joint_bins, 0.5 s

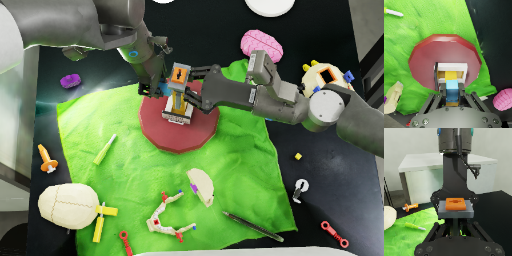R joints 56 36 -105 -72 69 -40 27, 431 32 147, 26 97 0, 97 -26 0, 16. L joints -99 19 130 -77 130 -21 49, 442 72 101, -8 -20 -98, 97 -26 -2, 19. Camera 105 19 891, 30 -1 -95, -3 -100 0

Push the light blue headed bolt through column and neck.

128 128 128 128 128 128 128 0 128 126 126 128 127 125 127 0
